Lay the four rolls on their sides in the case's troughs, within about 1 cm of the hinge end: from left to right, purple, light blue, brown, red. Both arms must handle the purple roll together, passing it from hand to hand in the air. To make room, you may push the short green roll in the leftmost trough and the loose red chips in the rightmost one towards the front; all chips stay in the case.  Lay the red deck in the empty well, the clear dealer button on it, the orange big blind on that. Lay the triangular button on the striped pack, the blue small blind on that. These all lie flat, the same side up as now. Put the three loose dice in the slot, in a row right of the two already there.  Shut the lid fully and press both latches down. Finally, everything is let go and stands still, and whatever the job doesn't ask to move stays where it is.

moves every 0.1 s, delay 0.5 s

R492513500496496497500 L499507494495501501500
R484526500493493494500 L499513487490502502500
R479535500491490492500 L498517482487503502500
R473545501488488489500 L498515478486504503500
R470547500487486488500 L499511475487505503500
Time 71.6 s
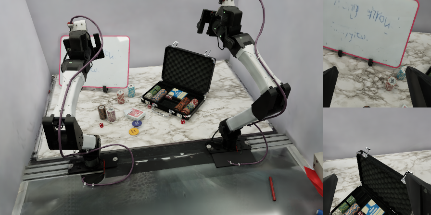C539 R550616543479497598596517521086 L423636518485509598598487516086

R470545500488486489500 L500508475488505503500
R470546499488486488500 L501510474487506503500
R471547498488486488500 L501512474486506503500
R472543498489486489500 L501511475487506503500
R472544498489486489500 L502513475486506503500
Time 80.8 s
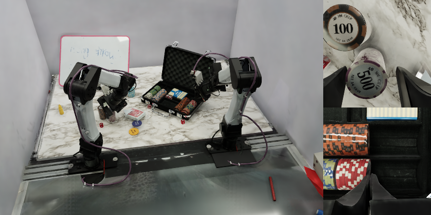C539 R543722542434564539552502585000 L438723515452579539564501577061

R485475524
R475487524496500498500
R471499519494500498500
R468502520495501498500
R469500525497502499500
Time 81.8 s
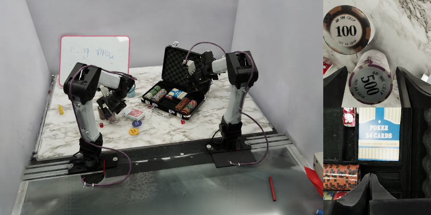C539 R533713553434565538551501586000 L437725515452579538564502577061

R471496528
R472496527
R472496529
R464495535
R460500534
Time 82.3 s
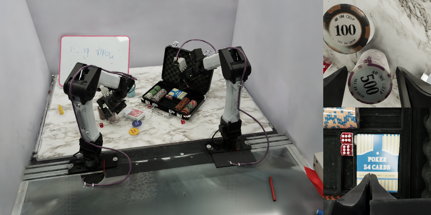C539 R522714561435566538552502586000 L437725515453579538564502577061

R460504532
R471506524
R479511519
R485517514
R488520512
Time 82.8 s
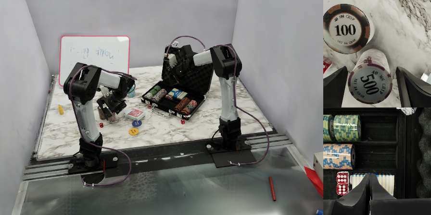C539 R510713571435565539552500586000 L437725515453579538564502577061

R489521509
R490515504
R489508501
R488505496
R488506490
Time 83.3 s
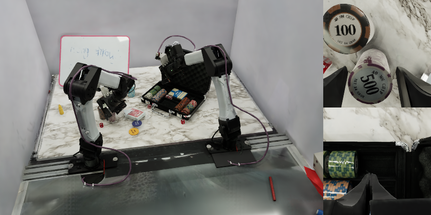C539 R500718578435566539552501585000 L437725515453579538564502577061

R488503489
R487498489
R490494495
R492493495
R495486499
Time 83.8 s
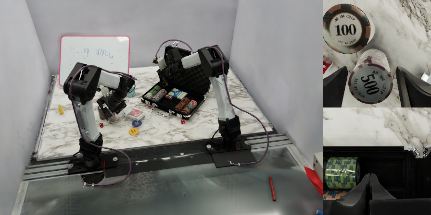C539 R497723577436567538552501585000 L437725515453579538564502577061

R498480502
R499479503
R498474503
R498470504
R498468505502499503500
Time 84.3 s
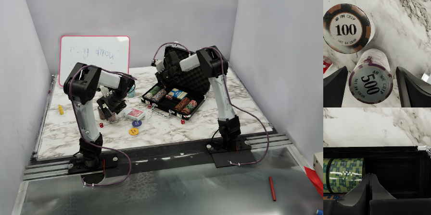C539 R495725575437567540554500584000 L437725515453579538564502577061

R498467505502499503500
R498467505502499503500
R498468506502499503500
R498469505502499503500
R499471505502499503500
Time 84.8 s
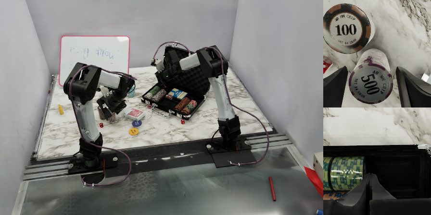C539 R496724575438568539554501584000 L437725515453579538564502577061

R499474504502499503500
R499476505503499503500
R498478504503499503500
R498478505503499503500
R498478505503499503500
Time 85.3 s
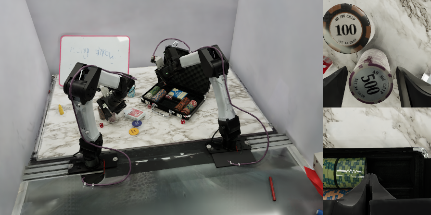C539 R495720575438568539553501585000 L437725515453579538564502577061

R498478505503499503500
R497479504503499503500
R498484504502499502500
R500493502
R502502500
R503507499
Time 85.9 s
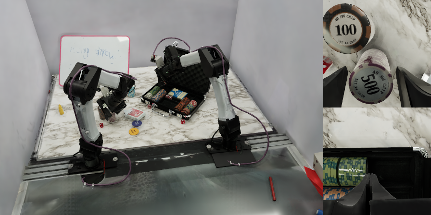C539 R495718575437568538553501585000 L437725515453579538564502577061

R503507499
R502506500
R501506500
R500506500
R500506500
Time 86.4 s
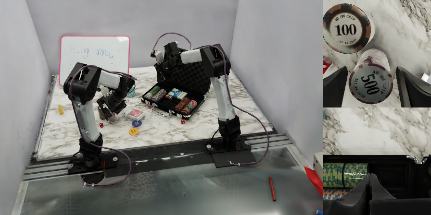C539 R494712576435565539552501585000 L437725515453579538564502577061

R500506499
R500505499
R500505500
R500505499
R500505500
R500505500
R500505500
R500505499
R500504500
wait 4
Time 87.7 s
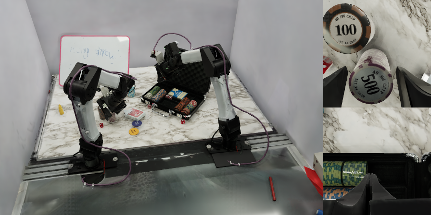C539 R494713576435566539552501585000 L437725515453579538564502577061

hold
R495490492494500504540 L500500500500500500460
R490481485488500507540 L500500500500500500460
R485472478482500511540 L500500500500500500460
R481462475478501514540 L500500500500500500461
R480458473476501515540 L500500500500500500461
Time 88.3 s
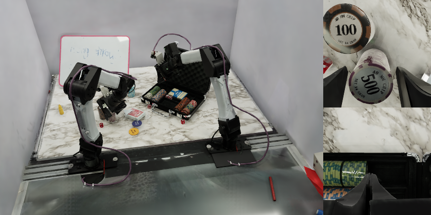C539 R494714576436566539552501585000 L437725515453579538564502577061

R481459469474501515530 L500500500500500500460
R481460467473500515508 L500494501501500499490
R482460466473500515500 L501488502503500498490
R482459466472500515500 L501477502503500498490
R481458466472500515500 L501467503503500498490
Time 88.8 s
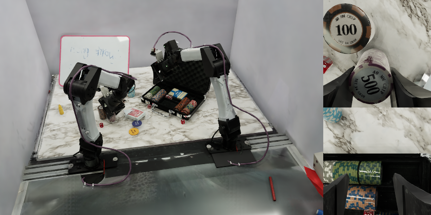C539 R491709572431565530552516584066 L437725514453579538564502577040

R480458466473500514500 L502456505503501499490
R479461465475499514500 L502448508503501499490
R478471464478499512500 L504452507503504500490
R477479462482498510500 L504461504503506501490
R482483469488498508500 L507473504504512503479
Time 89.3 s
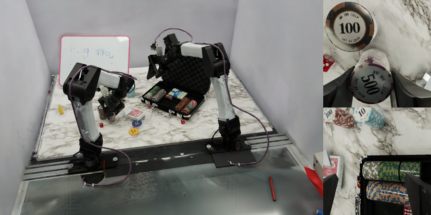C539 R485698564421560515548545575085 L437724513453580537564503576040

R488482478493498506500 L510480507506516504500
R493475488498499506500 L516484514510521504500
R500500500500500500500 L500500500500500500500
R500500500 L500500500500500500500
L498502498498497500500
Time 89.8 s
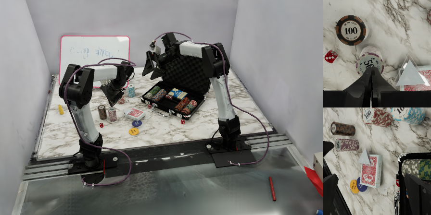C539 R479693554415553501543568560085 L438709516455579542566498575000

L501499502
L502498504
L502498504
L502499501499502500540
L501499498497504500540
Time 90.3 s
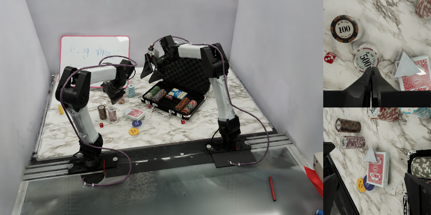C539 R478694552415552499542571557085 L441706516459577549574497567000

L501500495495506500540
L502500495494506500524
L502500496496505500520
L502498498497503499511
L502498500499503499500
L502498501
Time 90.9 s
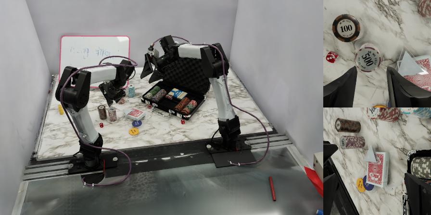C539 R478694552415552499542570557085 L440706516459577548574498567039

L502497502
R499498500 L502497502
R499498500 L502497502
R499498500 L501497502
R499498500 L501497502
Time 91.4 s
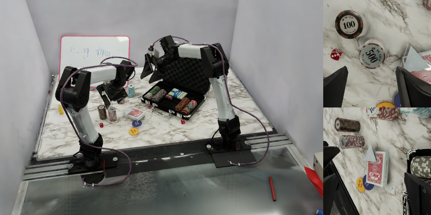C539 R478694552415553499543570557085 L440706514459579546576501565061

R499498500 L500498502
R499498500 L501498502
R499498500 L500498501
R499498500
R499498500
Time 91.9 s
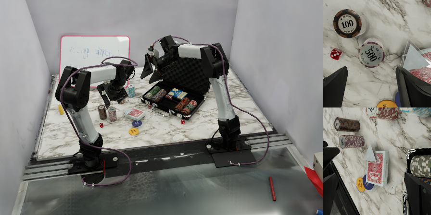C539 R478695552415553499543570556085 L441706514461580546578502563061

R499498500
R499498500
hold
hold
hold
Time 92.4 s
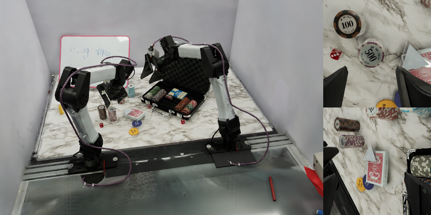C539 R478695552415553499543570557085 L441706514461580546578501563061

L497512503
L493524506499499500500
L492534505
L493543500496500502500
L497538498495501502500
L500534498495502501500
L500530498496502501500
L499530496496501501500
L498530493495501502500
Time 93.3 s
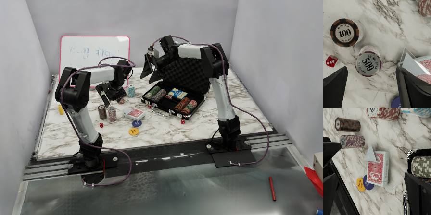C539 R478694552415553499543570557085 L439709517461578549576498565061

L498527493495501502500
L498525493495501502500
L498525493495501502500
L497526491495501502500
L497526491495501502500
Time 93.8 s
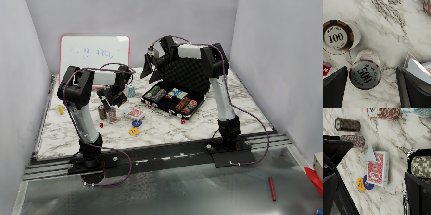C539 R478694552415553499543570557085 L439716518462579549577498564061

L497522491495501502500
L498519492495501502500
L497517491495501502500
L497517491495500502500
L497517491495500502500
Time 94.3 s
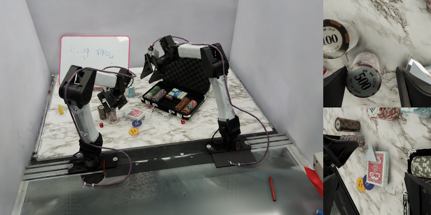C539 R478694552415553499543570557085 L439720518462578549577497564061

L497516491494500502500
L497514491495500502500
L498509493496500501500
L499504496
hold
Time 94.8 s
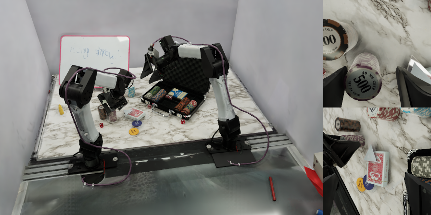C539 R478694552415553499543570557085 L439721518462578549577497564061

hold
hold
hold
hold
R501487501500500503500 L500499499500500500460
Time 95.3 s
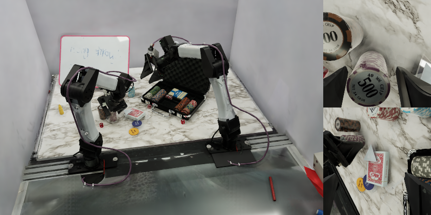C539 R478694552415553499543570557085 L439725516461580546577501564061

R501474501500500505500 L500499499500500500460
R499474497500499505500 L500499500500500500460
R497477491500499505500 L500499500500500500460
R499484489499499504500 L500499500500500500460
R500489489498499503500 L500499500500500500460
R500495490498498502500 L501493501502500499490
R502500491497498501500 L501487502503500499490
R502502491497498501500 L501477502503500499490
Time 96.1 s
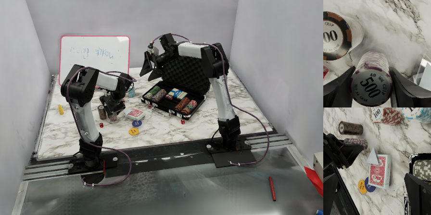C539 R477691553414551500542570558085 L438725516461580545577502564040

R502502491497498501500 L501467502503500499490
R502501492497498501500 L502454504504500499490
R501498495 L503443509506500499490
R500496497 L505442513508503499490
R500498498 L506447511508505500490
